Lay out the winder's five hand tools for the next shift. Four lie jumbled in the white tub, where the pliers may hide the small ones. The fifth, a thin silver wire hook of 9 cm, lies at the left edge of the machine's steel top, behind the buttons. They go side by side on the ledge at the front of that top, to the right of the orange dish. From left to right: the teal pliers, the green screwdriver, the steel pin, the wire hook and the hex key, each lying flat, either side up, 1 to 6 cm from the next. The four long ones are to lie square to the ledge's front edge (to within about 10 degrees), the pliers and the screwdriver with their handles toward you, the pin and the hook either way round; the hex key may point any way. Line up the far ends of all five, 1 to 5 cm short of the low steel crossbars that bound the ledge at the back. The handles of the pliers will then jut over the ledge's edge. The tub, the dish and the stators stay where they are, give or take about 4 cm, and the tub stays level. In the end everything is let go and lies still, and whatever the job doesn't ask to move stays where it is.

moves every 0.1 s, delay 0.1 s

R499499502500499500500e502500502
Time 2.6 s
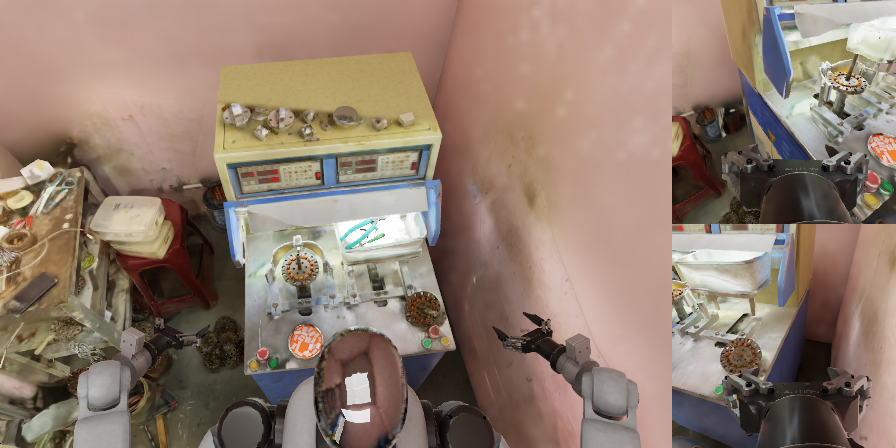C556 R616763347469559574592501538102e614727206 L402766351534560572591498459101e399723210

R495497507502496498500e507501506
R489494515503492496500e514502513
R482491522505489495500e521502521
R475488528507485494500e526501528
R469486531507481492500e531500536
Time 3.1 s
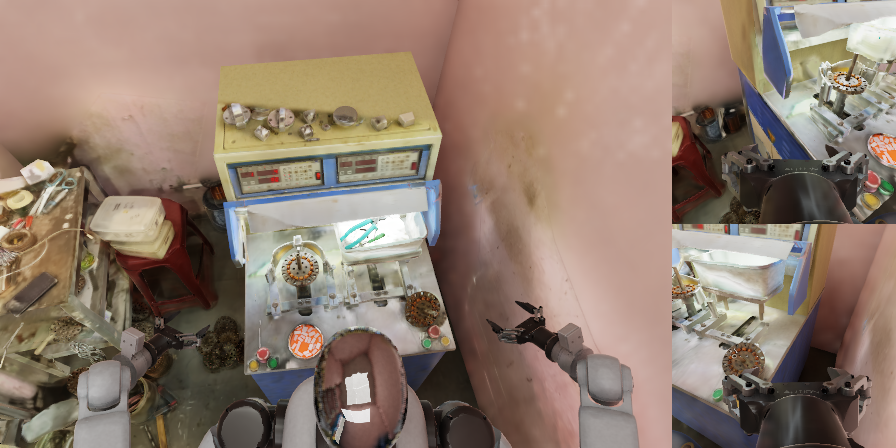C556 R611760355463557573586492550102e621727213 L402766351534560572591498459101e399723210

R463483534508478490500e534498544
R458481534510476488500e533495550
R452481533511474486500e532491555
R448480530511472485500e530487562
R445480527511471483500e526481567
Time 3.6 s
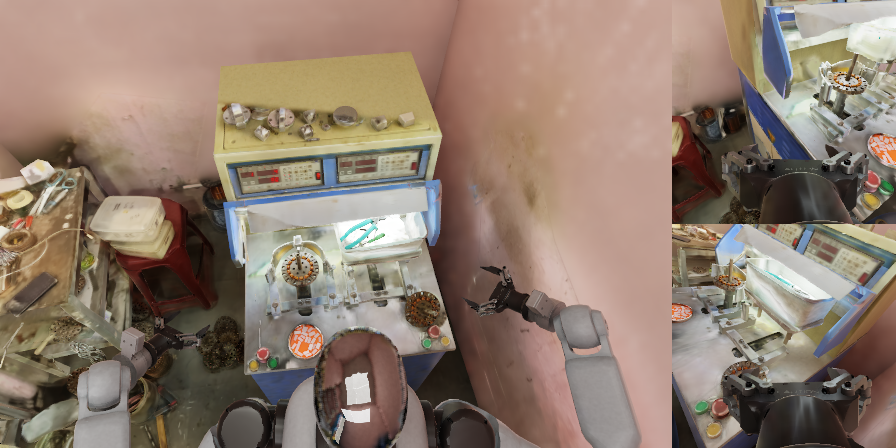C556 R589751372445556562553465578102e638724238 L402766351534560572591498459101e399723210

R444482523512470481500e520475569
R443484518512468480500e514469571
R446487514511469479500e506464571
R450488511512469477500e499460569
R453491507512469475500e491455565
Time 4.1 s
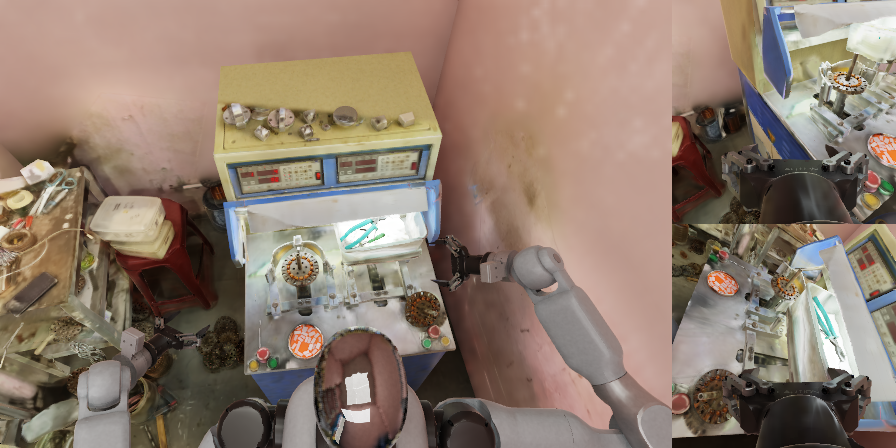C556 R560743382439568540487441580102e646709273 L402766351534560572591498459101e399723210

R460493506512471474500e484450560
R464494506511472474500e477449555
R471496506511473474500e471450549
R476495507511475474500e467451542
R481495507510478474500e464454535
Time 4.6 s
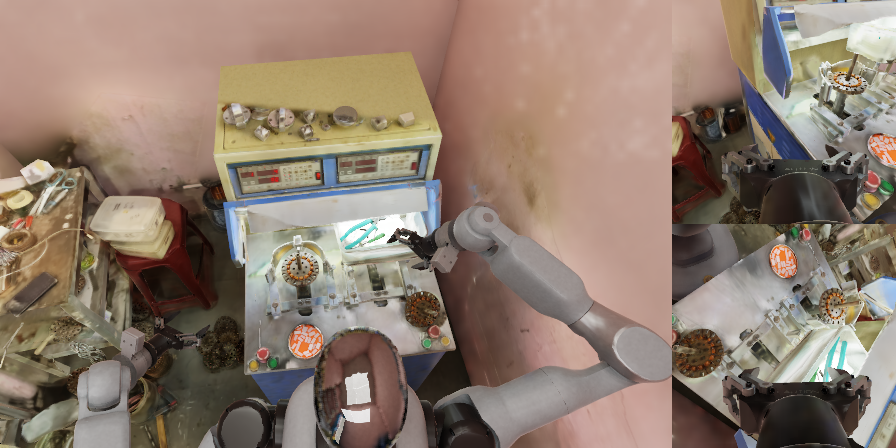C556 R541740385458587528425450543102e636684302 L402766351534560572591498459101e399723210

R484494507509480476500e463457529
R488494508508483478500e464462522
R492493508508485479500e466467516
R493493508507487482500e469472512
R495494507505491486500e475478508
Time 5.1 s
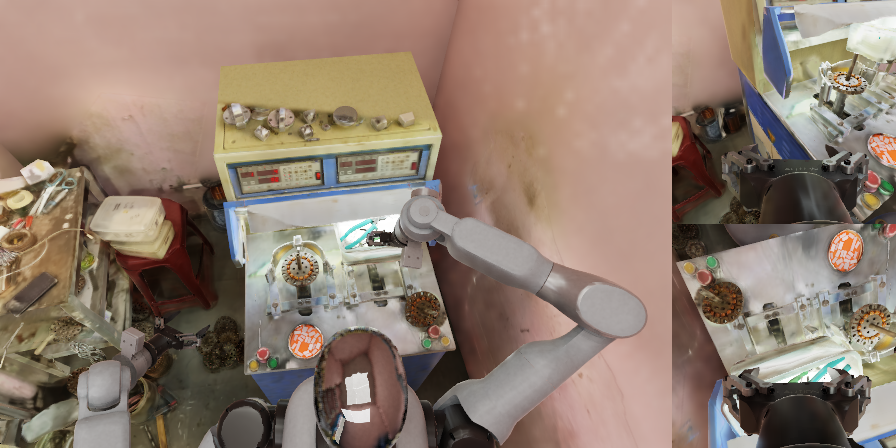C556 R534738389487594532402484508102e619665315 L402766351534560572591498459101e399723210

R497495505504494490500e482485505
R499496503502496494500e490491502
R500498502e496496500
hold
hold
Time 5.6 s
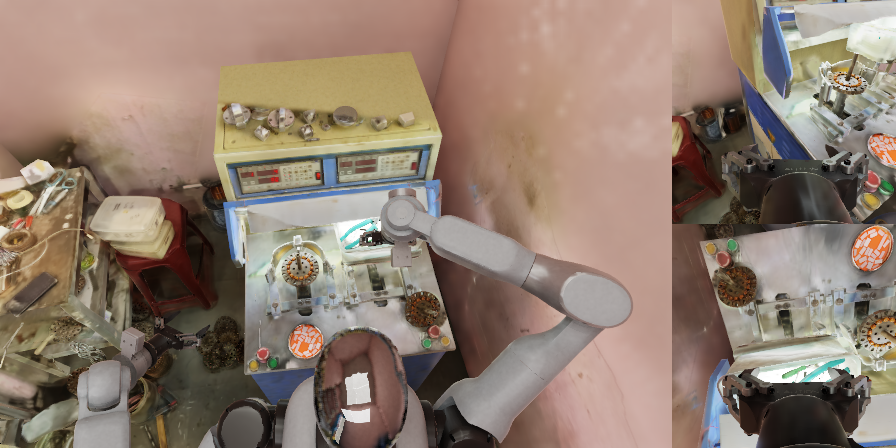C556 R533736390496594535400496499102e611658318 L402766351534560572591498459101e399723210

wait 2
R501501502499501500500e498499502
R502504509496504500500e491498507
R502507518492507499500e480496516
R502508527490509499500e471496522
R500508533490510499500e465497525
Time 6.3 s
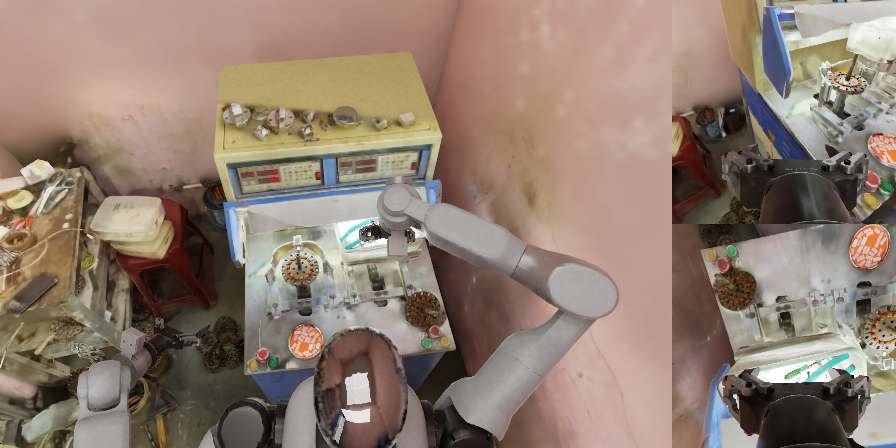C556 R533738395499596527400497506102e605657322 L402766351534560572591498459101e399723210

R499507535490511499500e462499526
R497505535492510500500e462501524
R496503533494509501500e466503520
R496501526496507500500e473503516
R498501517498504500500e483503510
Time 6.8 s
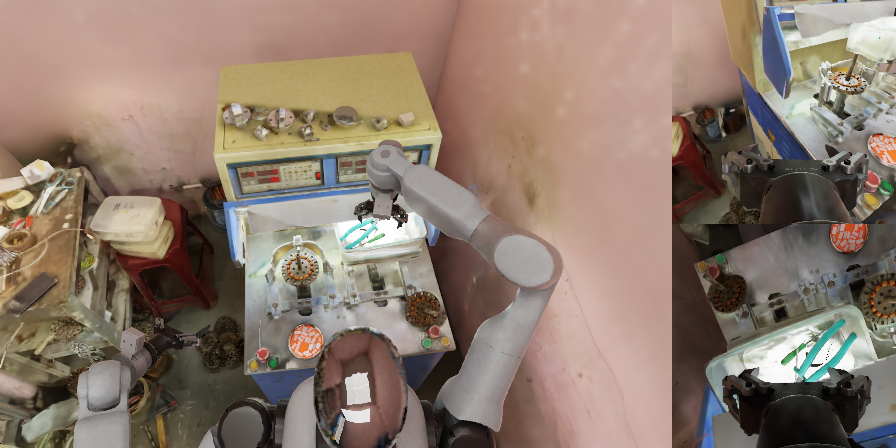C556 R532741409502599512402500522102e588657334 L402766351534560572591498459101e399723210

R499500508e494501503
R501500503
hold
hold
hold
R500504499500500500485
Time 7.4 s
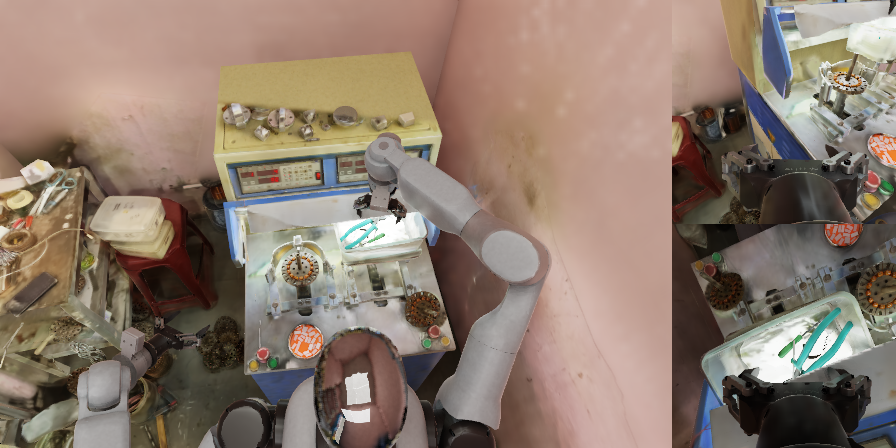C556 R531741413502599510403500524102e584657336 L402766351534560572591498459101e399723210

R499506499500500500485
R500508499499500500466
R500509499499500500474
R500510499499500500460e495497499
R499510498499500500472e495496499
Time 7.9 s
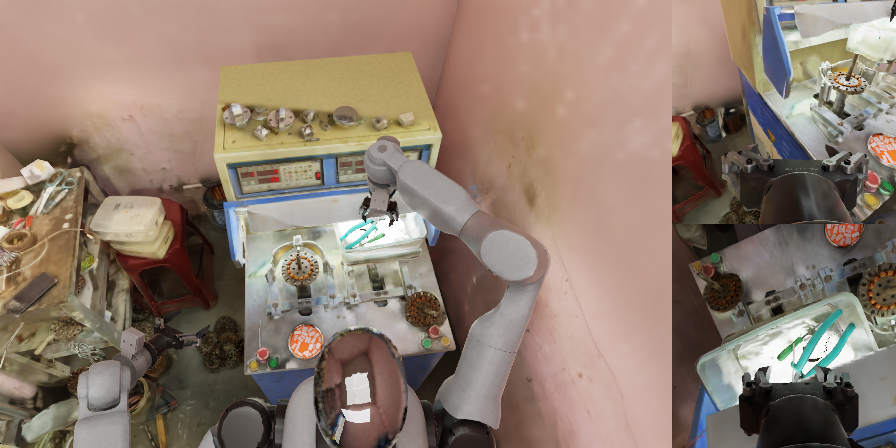C556 R531744412502600509403500524062e584658337 L402766351534560572591498459101e399723210

R500509498499500500462
R499508499499500500475
R500510499500501500482
R500510500500501500493
R501510499
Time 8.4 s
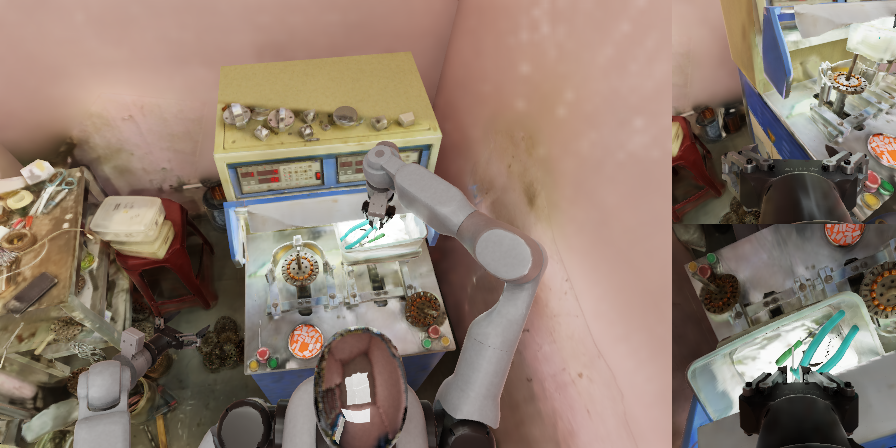C556 R530749412502600508403500525018e583658337 L402766351534560572591498459101e399723210

R501508500
R501505500
R501504500
R501505500
R501506500
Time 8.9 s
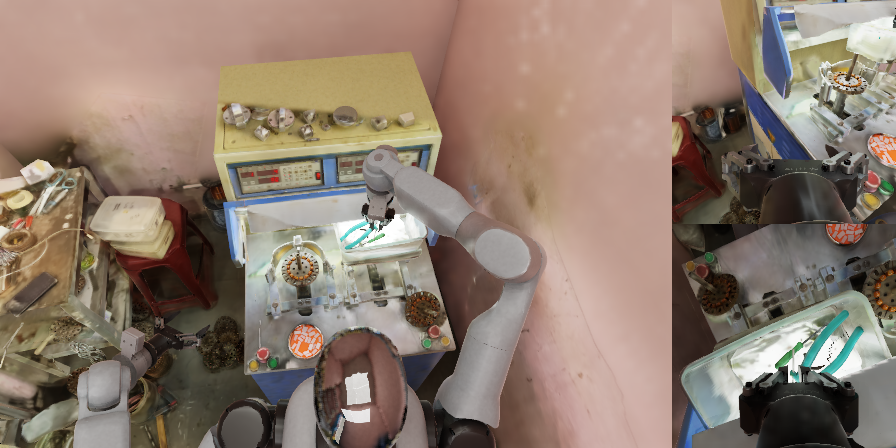C556 R530752412502600508403500525016e583659338 L402766351534560572591498459101e399723210

R501506500
R501504500
R500502500500500500484
R500501501500500500484
R500501501500500500492
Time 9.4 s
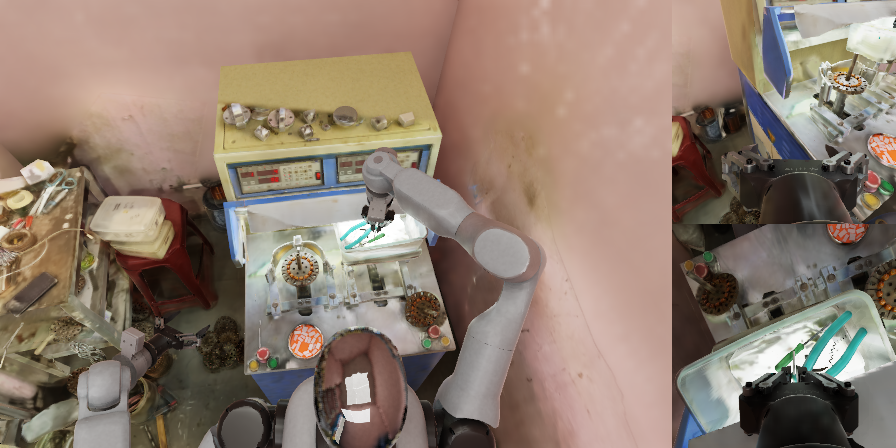C556 R530753412502600508403500525006e583659338 L402766351534560572591498459101e399723210

hold
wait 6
R501493497
R501485495
R502474491
R502467488
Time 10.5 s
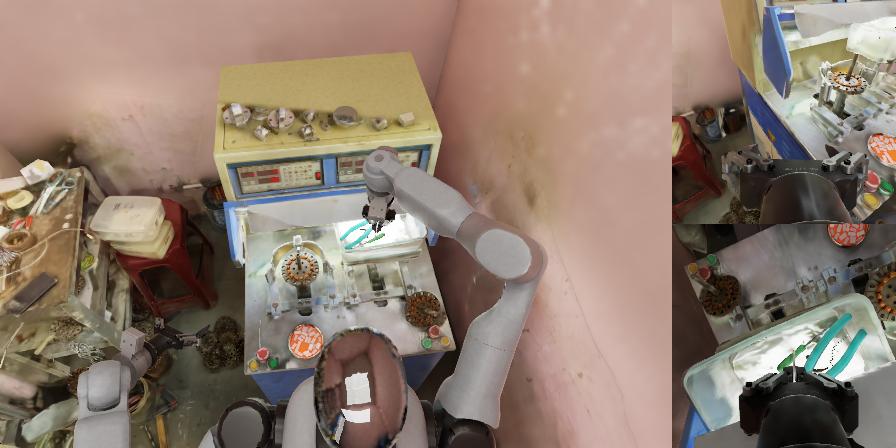C556 R531750410502600507403501525004e584658337 L402766351534560572591498459101e399723210

R502468489
R501472490
R501484494
R500493498e499493493
R500498499e498495496
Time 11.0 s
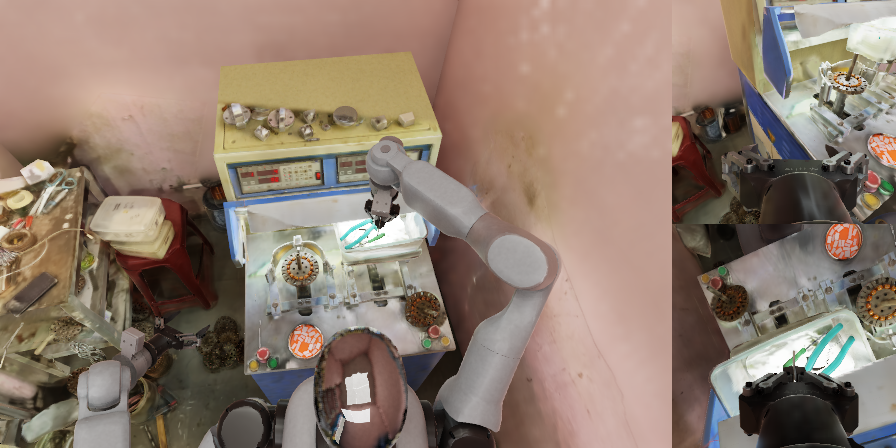C556 R532739406502600508403500525004e585653332 L402766351534560572591498459101e399723210

R501498500
hold
hold
hold
hold
hold
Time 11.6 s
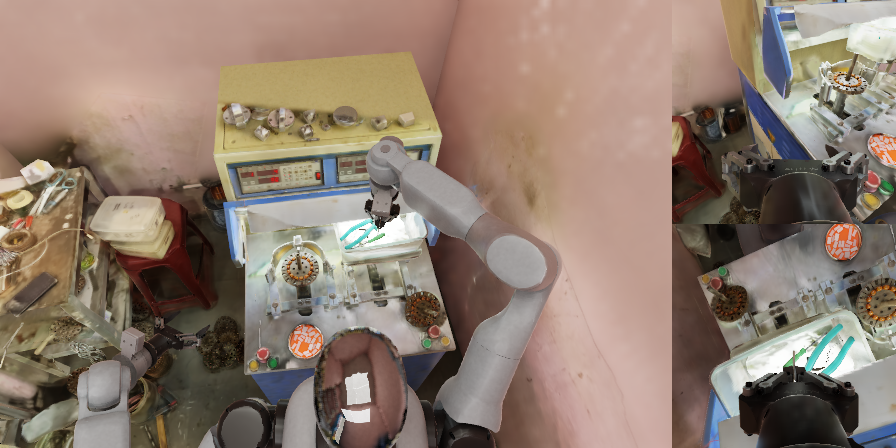C556 R532738406502600508403500525004e585652330 L402766351534560572591498459101e399723210

hold
R500500485501498500497
R499500470501497500497
R498499463501496500497
R497500463501495500497
R498500462501495500497e509484474
R498500475e501486480
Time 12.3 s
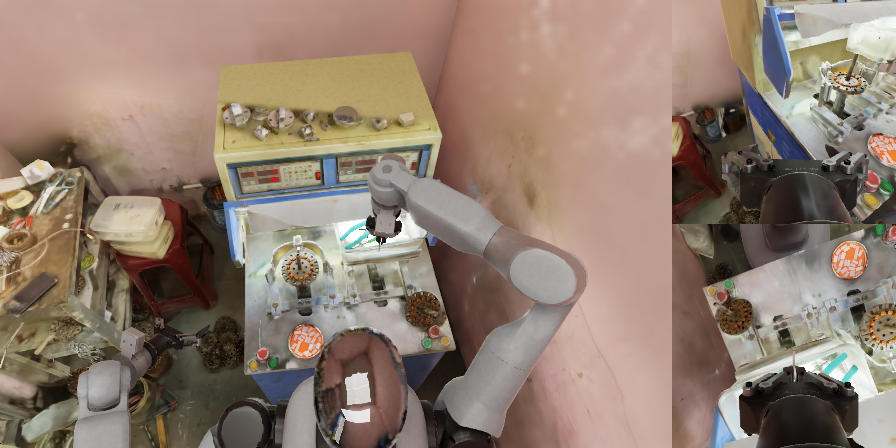C556 R531738391501600510402499519004e592648322 L402766351534560572591498459101e399723210

R500502475501498499497
R499505469501497500497
R498505463501495500497
R498503476501497500497
R498510478501497499497
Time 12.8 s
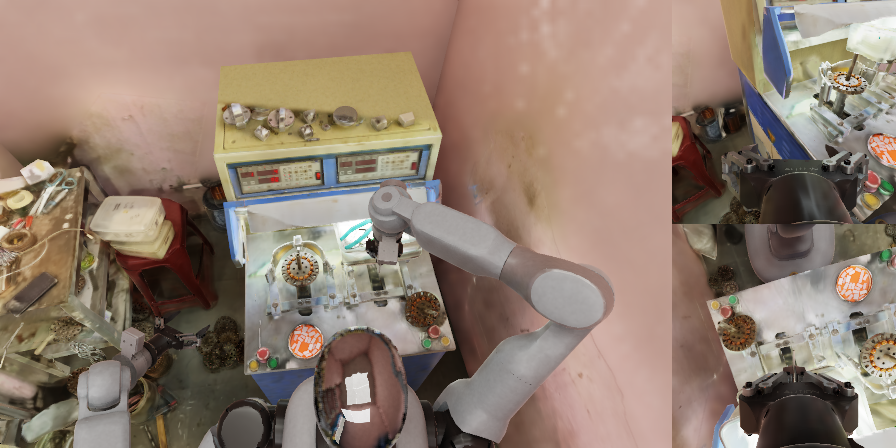C556 R530740376500599511401499514004e596643313 L402766351534560572591498459101e399723210

R497517474501496500497e504496489
R497521468501494500497e505496489
R500513480501497499497
R499519484500497499497
R497527486501496500497
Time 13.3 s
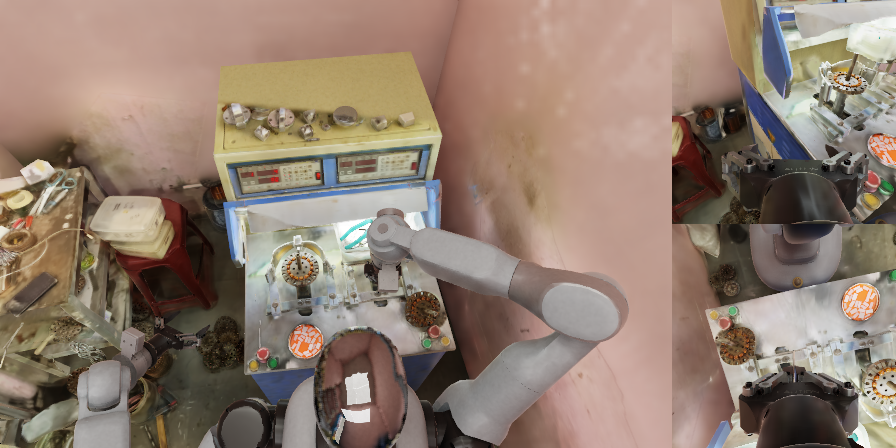C556 R529747365500599513400499508004e598642309 L402766351534560572591498459101e399723210

R498534480500495500497
R499522486500497500497
R499523490500497499497
R497530493501496500497
R498538488500496499497
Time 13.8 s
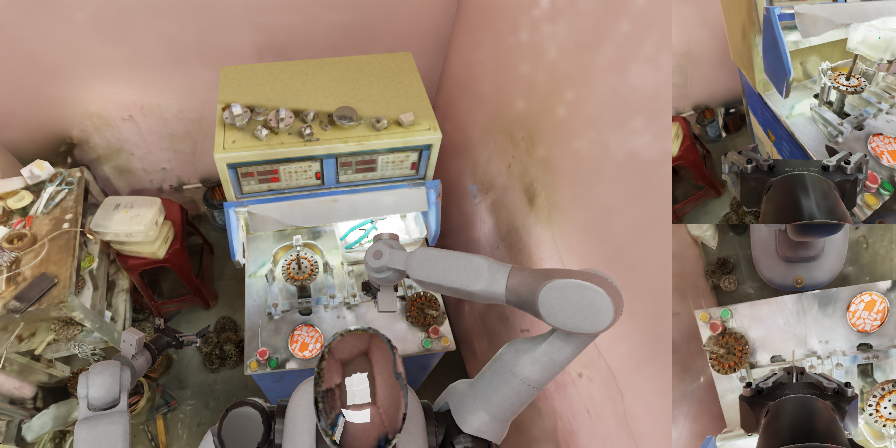C556 R527760360499599516400498502004e598644312 L402766351534560572591498459101e399723210

R500525491
R499525491500497499497
R497531494501496500497
R498538488499496499497
R499525492
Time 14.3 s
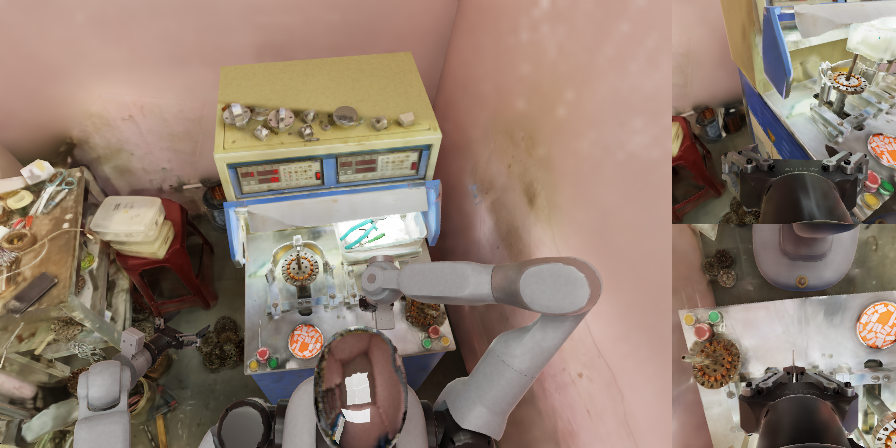C556 R526775356499599517400499496004e594647320 L402766351534560572591498459101e399723210

R499525493500497500497
R497531495501496500497
R499536490500496499497
R499533493e492520524
R500529494e496521522
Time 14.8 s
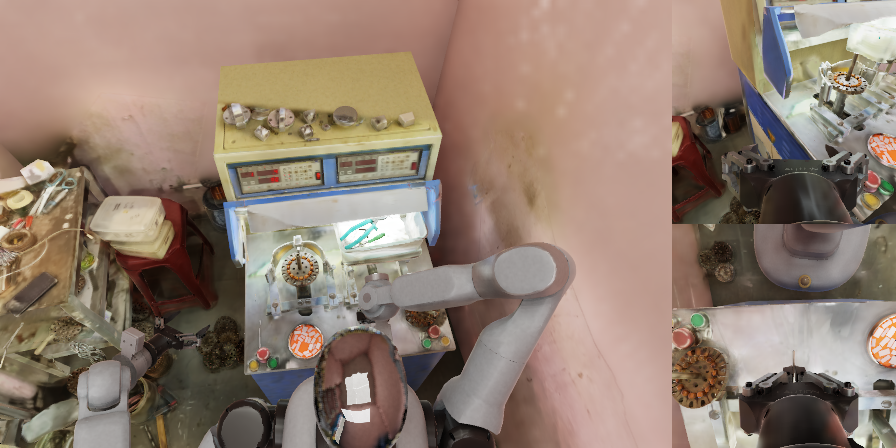C556 R525790354498598519400500491004e589653329 L402766351534560572591498459101e399723210

R500525495
R499515498
R499512499
R499512501500499500497
R500512500e503514509
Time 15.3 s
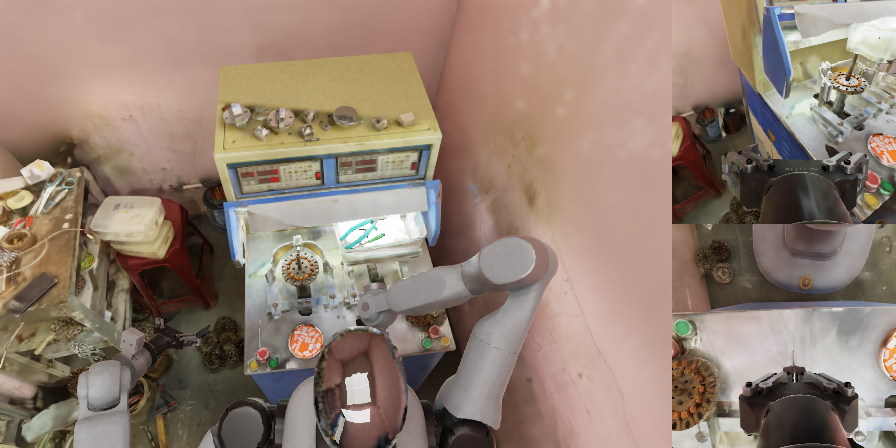C556 R525800353498598518400500491004e587660337 L402766351534560572591498459101e399723210

R499509501e505514508
R497507500
R498505501
R499505501
R499506501
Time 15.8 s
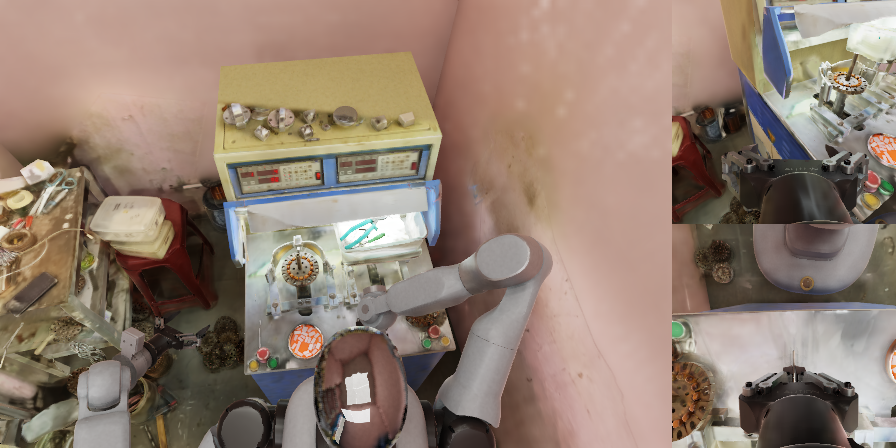C556 R525803353498598517400500490004e588664340 L402766351534560572591498459101e399723210

R499506500e504510505
R499505500e506511505
R498503500500499501514
R498501501501499501510
R498500501500500501507
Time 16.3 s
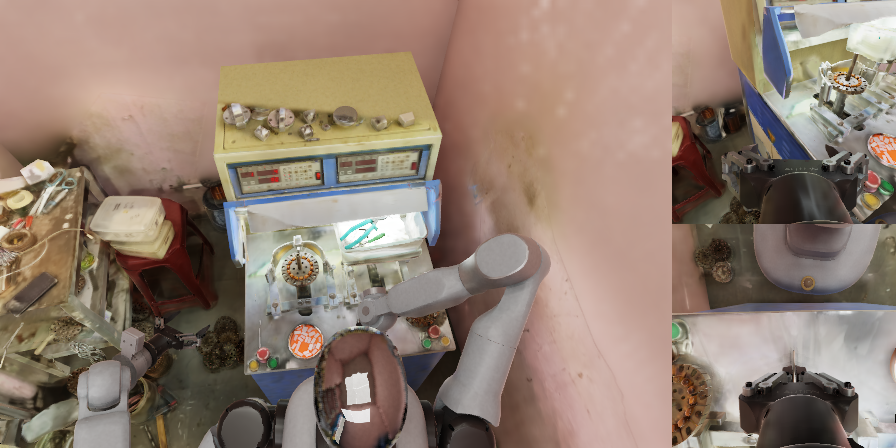C556 R525806353498598518401500490009e589667341 L402766351534560572591498459101e399723210

hold
hold
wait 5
R500488500
R500476500
R499463504501504500507
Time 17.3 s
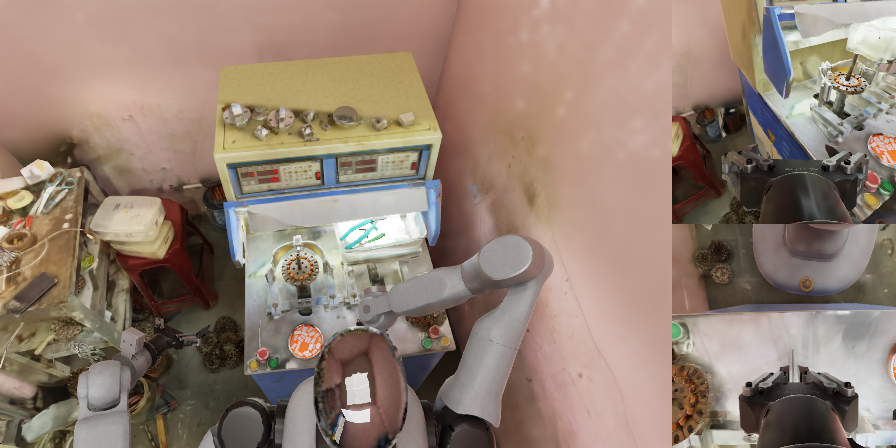C556 R525803352498599517401499490013e591666339 L402766351534560572591498459101e399723210

R500457505501508500507
R499449507501510501514
R499445508500512502511
R499442511501513502516
R499442512501513501511
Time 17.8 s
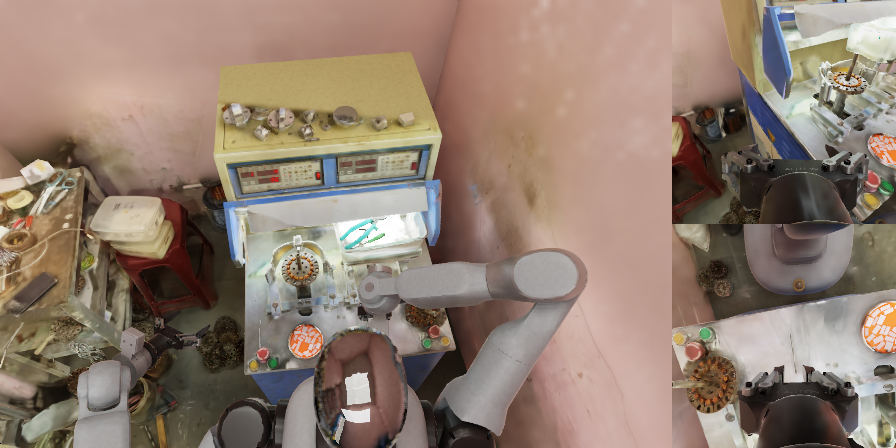C556 R526779354500599515400499508029e598655327 L402766351534560572591498459101e399723210

R499442511501513501517
R499442512501514502512
R499443517501515502518
R498445522501516502513
R497451532501516502515
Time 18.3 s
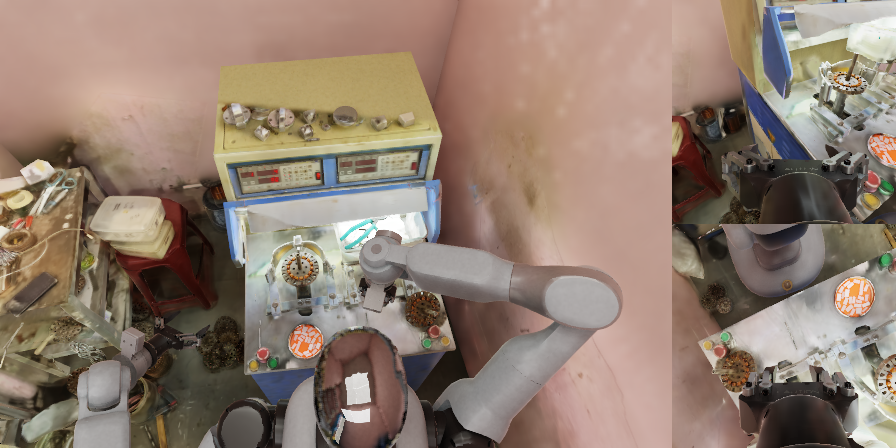C556 R526751358502599513406497534054e601647314 L402766351534560572591498459101e399723210

R497456540501516501509e477482492
R497470541500514501505e472482496
R499481540501511500500
R500488537500510500500
R499494522500506500500
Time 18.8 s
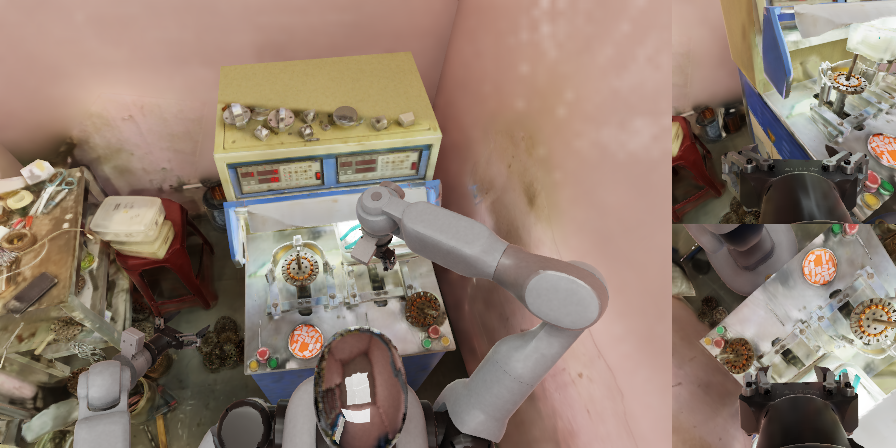C556 R525735377504599513417496555065e591642314 L402766351534560572591498459101e399723210

R499498523500505500500e480494503
R498499530500506500500e475495507
R500498539501508500500
R500499524500505500500
R499500523500505500500
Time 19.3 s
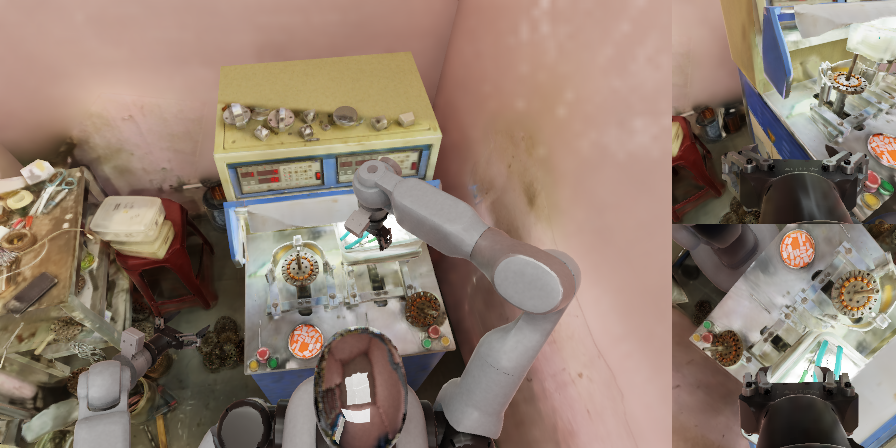C556 R524734391504599512423495564065e582642319 L402766351534560572591498459101e399723210

R497500531500506500500
R498501537500508500500
R499500524500505500500
R499503520500504500500
R499506522500504500500
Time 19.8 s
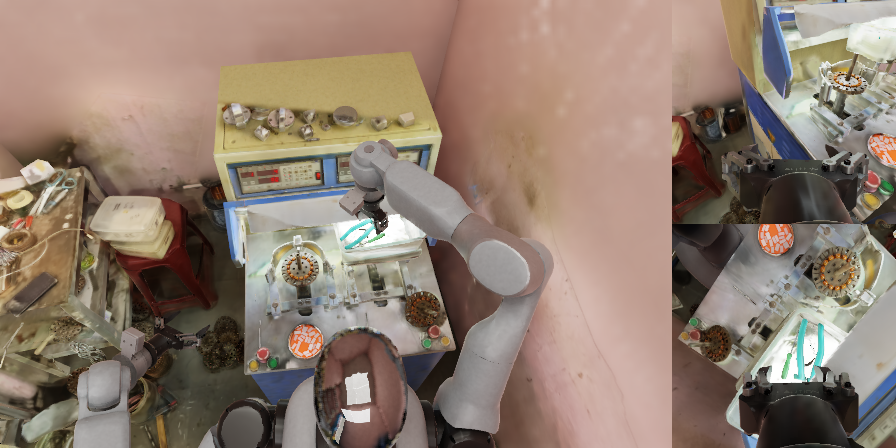C556 R523734404505599512430495571065e575646327 L402766351534560572591498459101e399723210

R499508521499504500500
R499505517499504500500
R499507512
R500508508
R500508505
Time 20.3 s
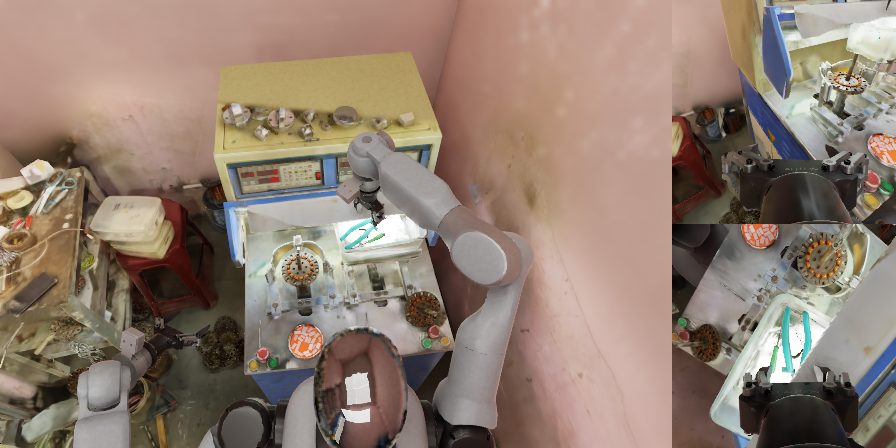C556 R523737412505599511434495575065e571650333 L402766351534560572591498459101e399723210

R500507505501501500500
R500506504
R501505502
R501505502
R501505503
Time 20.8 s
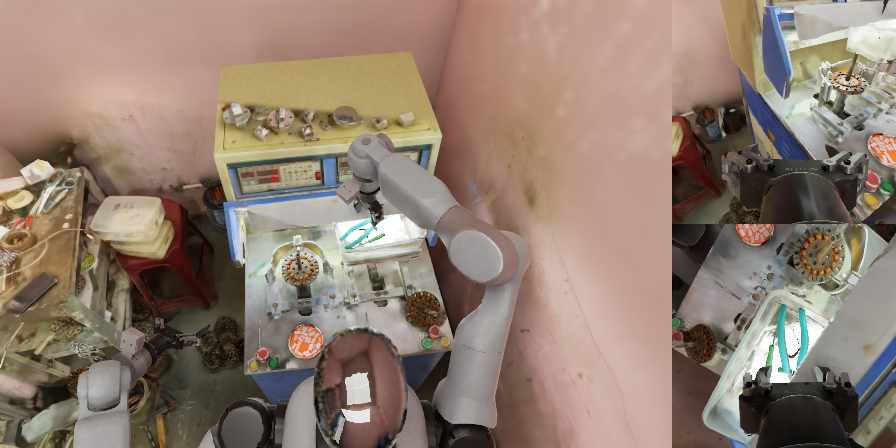C556 R523740414505599512435494575065e570651335 L402766351534560572591498459101e399723210

R501505503500501499500
R501503502
hold
hold
hold
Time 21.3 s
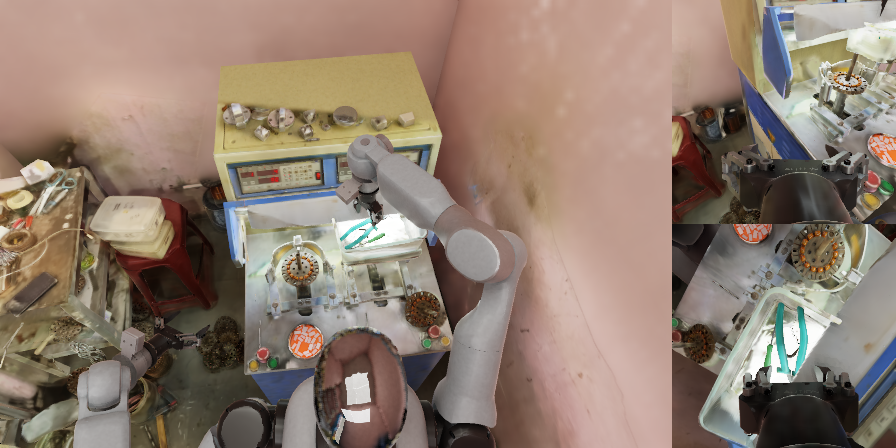C556 R523741415505599511435495576065e570652336 L402766351534560572591498459101e399723210

hold
R501511501499500499500
R501520501498500498500
R501521500
R500516501
R501513501
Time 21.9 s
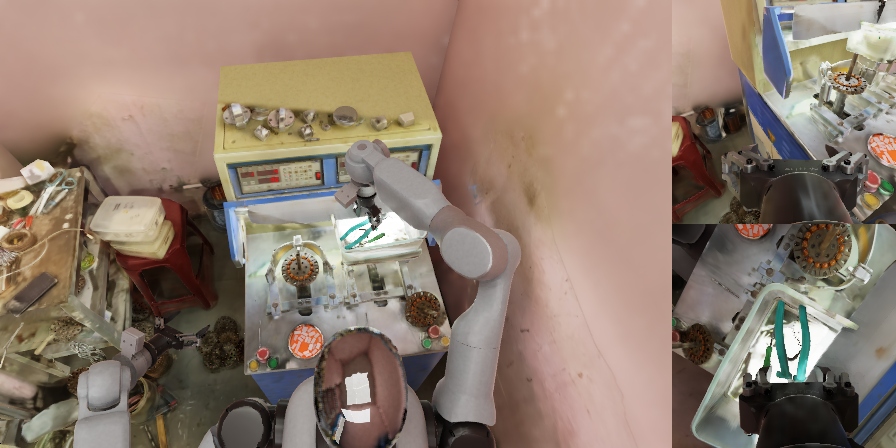C556 R523748416507599510435497576065e568655338 L402766351534560572591498459101e399723210

R501512499
R501509499
R501507500e505508506
R501505500499500499500e506508506
R498505498
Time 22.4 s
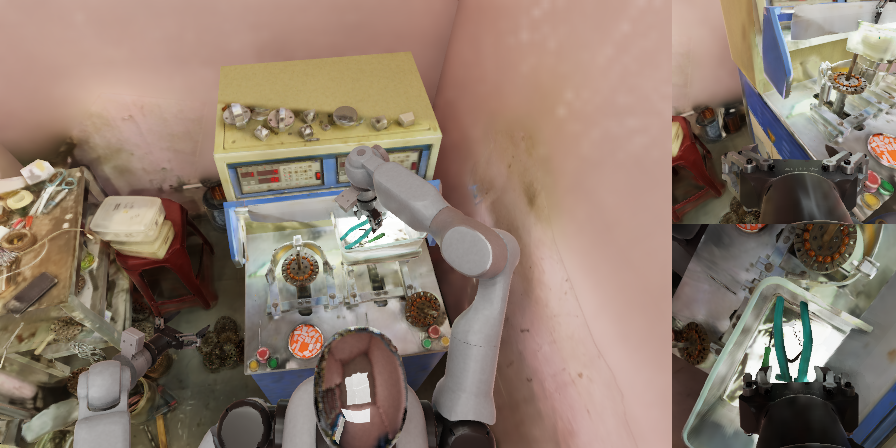C556 R524752416508599510435498576065e569657340 L402766351534560572591498459101e399723210

R498504500
R498504500
R499505500
R499504499
R499502499500499500460
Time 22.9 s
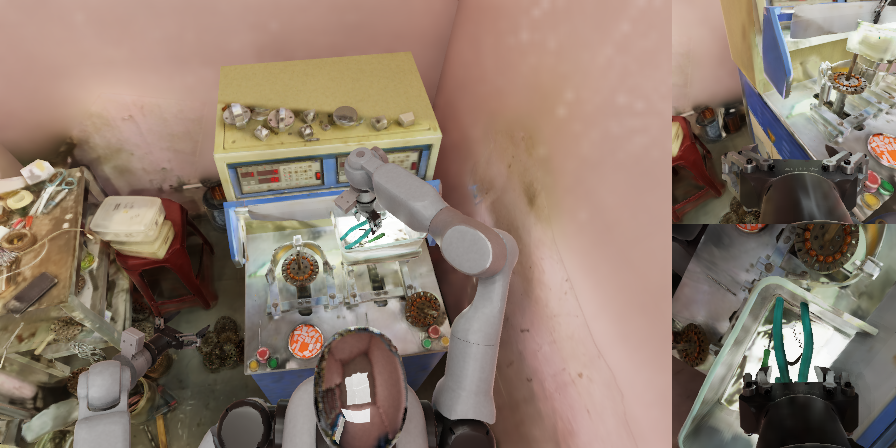C556 R523754416508599509435498576065e570658341 L402766351534560572591498459101e399723210

R500501499500499500460
R500501499500500500460
R500500499500500500460
R500500499500500500460
R500500499500500500460
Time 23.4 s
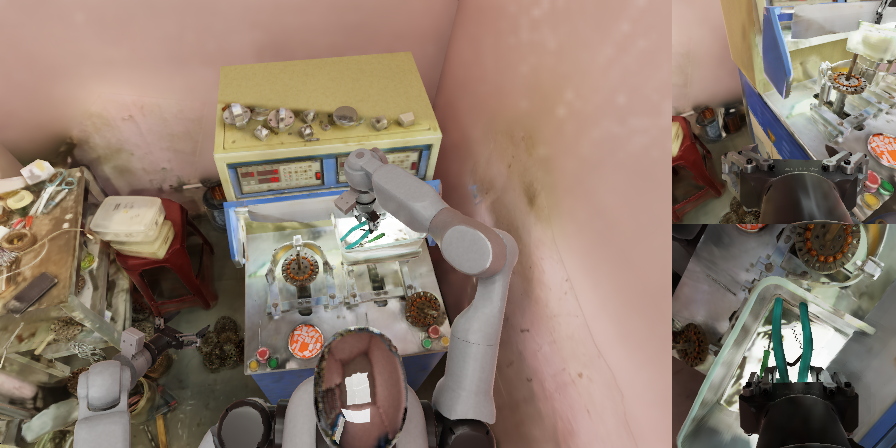C556 R523755416508599509435498576050e570658341 L402766351534560572591498459101e399723210

hold
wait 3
R504491499
R507481498
R507471499
R505466500
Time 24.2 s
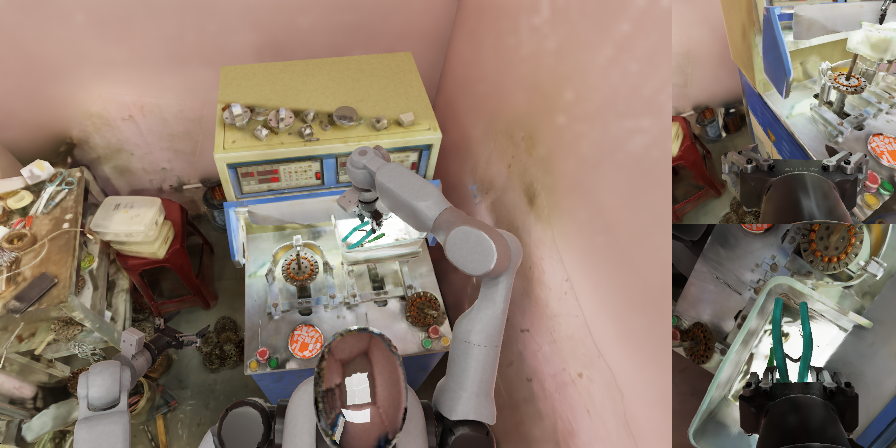C556 R526751415509599508435499576050e571657339 L402766351534560572591498459101e399723210

R502466502
R500468502
R499480502
R498491503
R498497501
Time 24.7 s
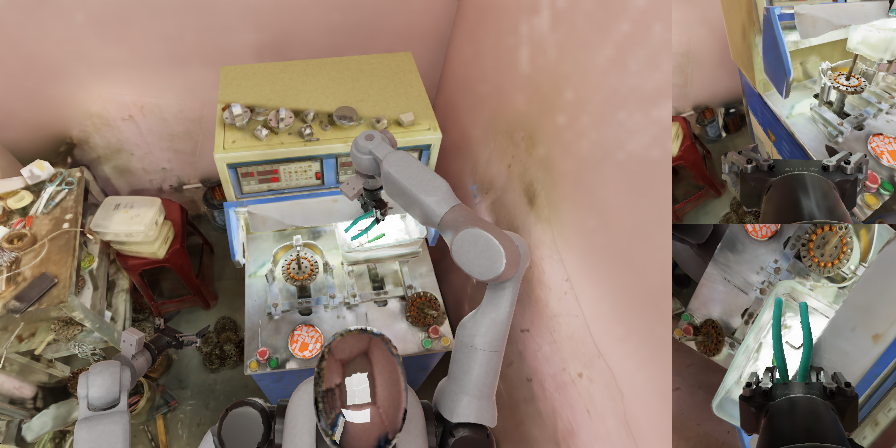C556 R527739414508599509435499576050e572653336 L402766351534560572591498459101e399723210

R498498501
R498498501
R498498501
R499498501
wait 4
R497500485500497501490
R495500470500494501490
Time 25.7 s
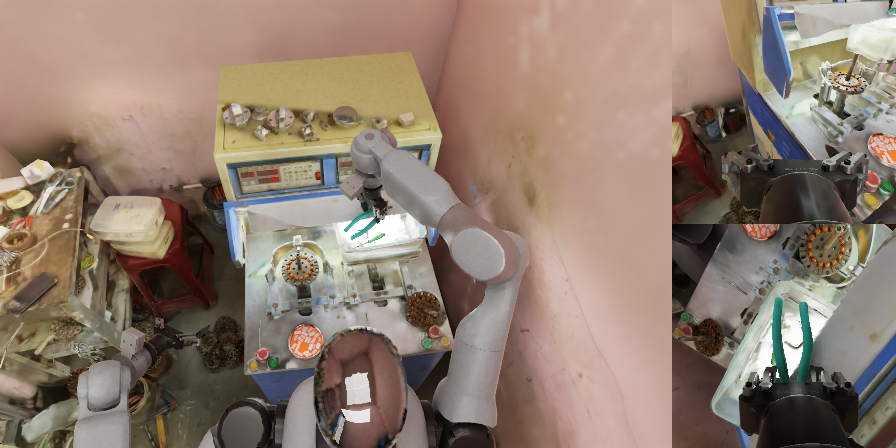C556 R526738414508599509434498575050e572652335 L402766351534560572591498459101e399723210

R497500477500496500490
R497501477500496500490
R496501470500494500490
R495500463500493500490e510483477
R497500476500496500490e504487483
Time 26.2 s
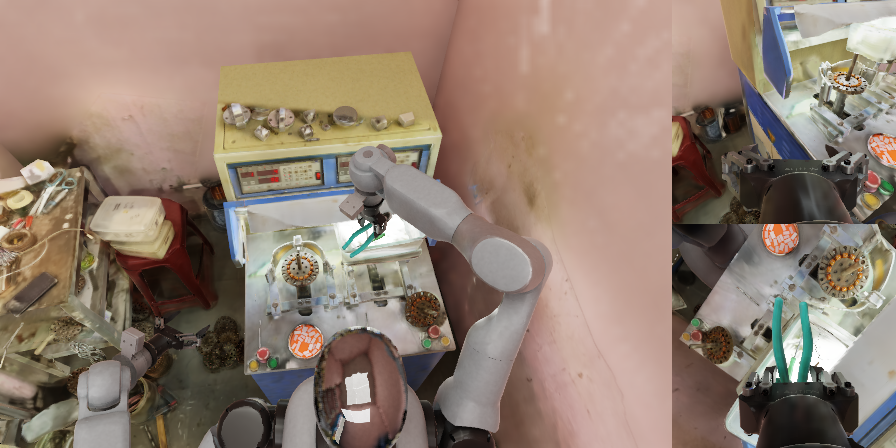C556 R523738400506599510428497569050e578647328 L402766351534560572591498459101e399723210

R500501476500496500490
R499502470500495500490
R496501462500493500490
R496501475500495500490
R497501475500496500490
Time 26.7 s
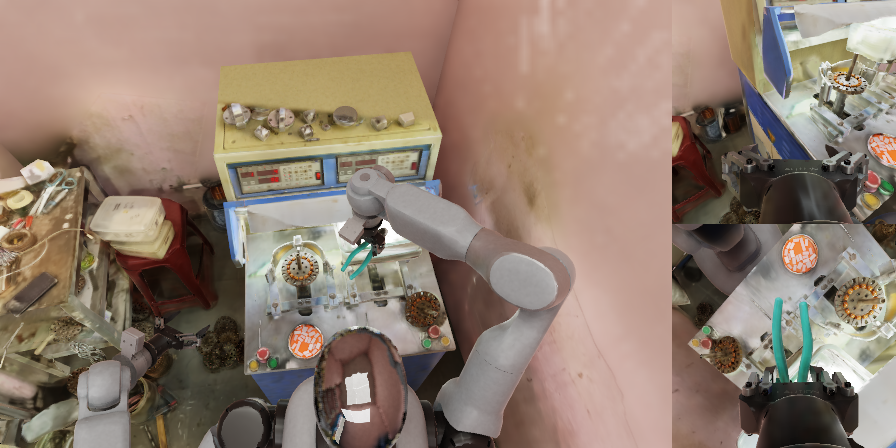C556 R521738386504599511421497562050e582642319 L402766351534560572591498459101e399723210

R496501470500495501490
R494500463500493501490
R497501476500495500490e502491483
R496504476500495500490e501491484
R496507471501494500490
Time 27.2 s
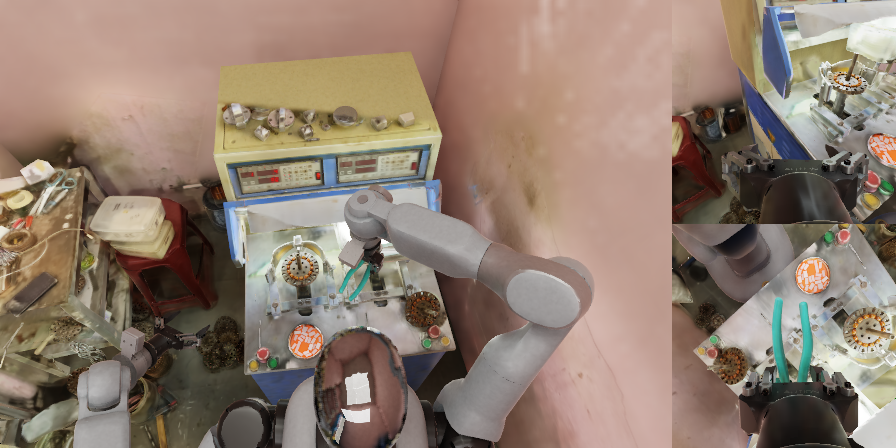C556 R518738372502599511416496554050e585638312 L402766351534560572591498459101e399723210

R495509463500492500490
R497506476500495500490
R496512479500494501490
R493518476501492501490
R492522470501490500490
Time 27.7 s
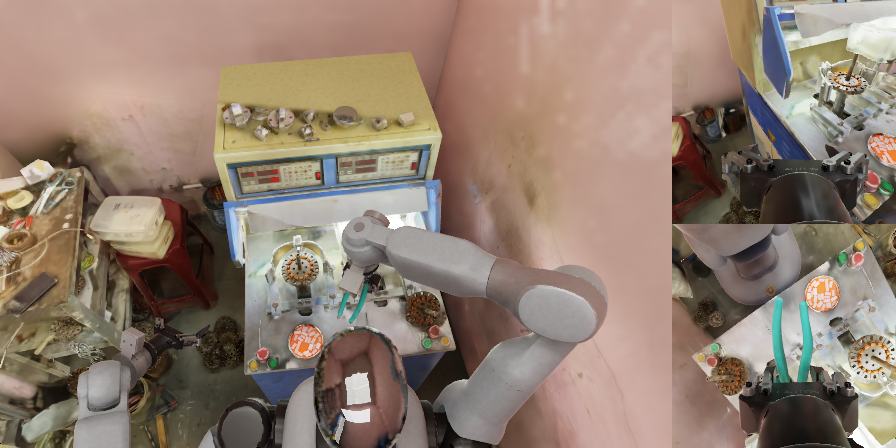C556 R515743359500599513411494544050e587637308 L402766351534560572591498459101e399723210

R496514481500493500490
R496519485500493500490
R493527486502490500490
R493533480501488499490
R496521486500493500490e500507514
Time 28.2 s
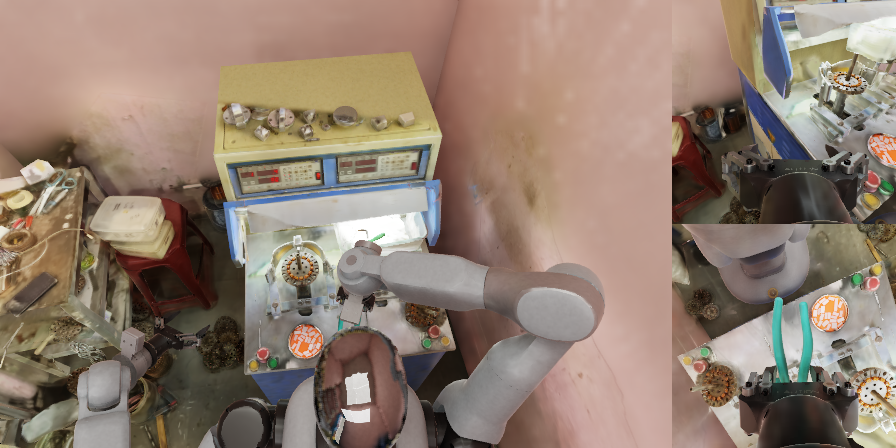C556 R511754350497599515405493529050e586637309 L402766351534560572591498459101e399723210

R496523490500494500490e500510518
R493530492500491501490
R493536488500490500490
R497524491500494499490
R498524491500494499490e494512520
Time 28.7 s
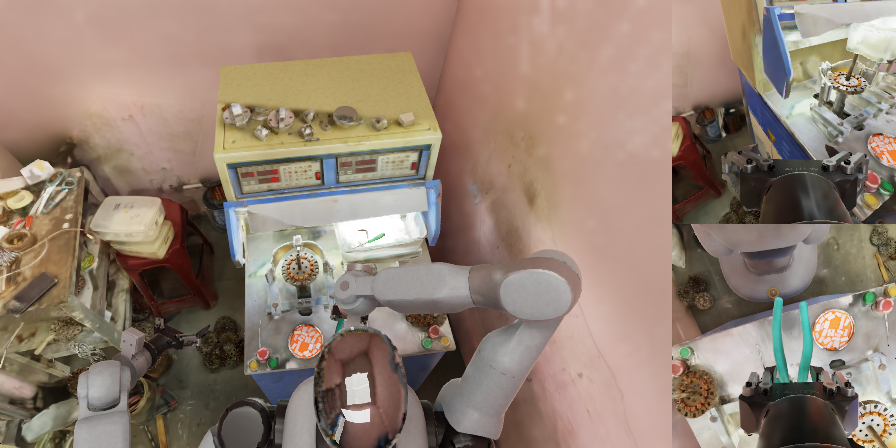C556 R507767346494599516401492515050e582641318 L402766351534560572591498459101e399723210

R494530494501492501490e493518527
R492537487499490501490
R496525491499494499490
R498524493500494499490
R494530495501492500490e493525529
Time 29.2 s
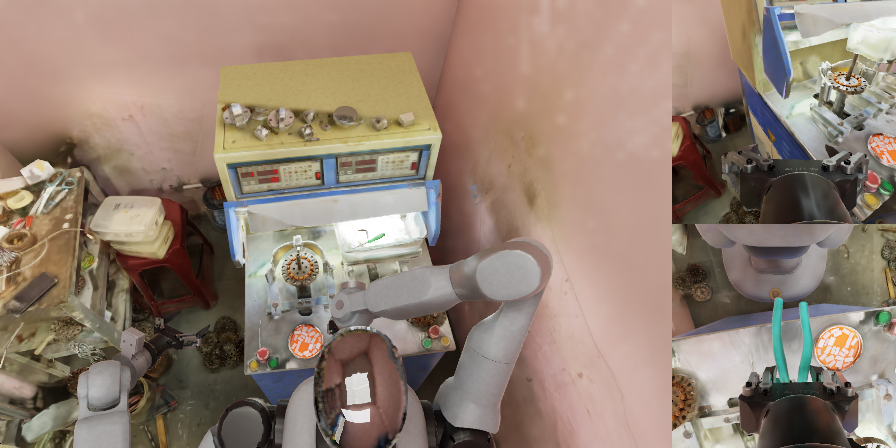C556 R504780343492598516400491501050e577647328 L402766351534560572591498459101e399723210

R496536490500491500490e494533534
R496534489499494501490
R499529493499497500490
R501525496499498499490e499528522
R501515498e508528519
